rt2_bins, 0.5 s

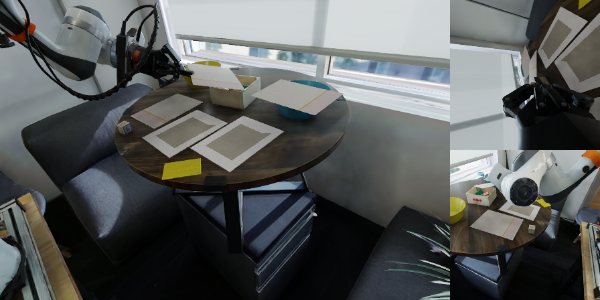R 625 12 149, 55 -78 -32, -27 20 -94, 2. Camera 232 -584 382, 51 62 -60, 71 -69 -11

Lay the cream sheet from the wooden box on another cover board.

0 96 137 125 130 129 56 254
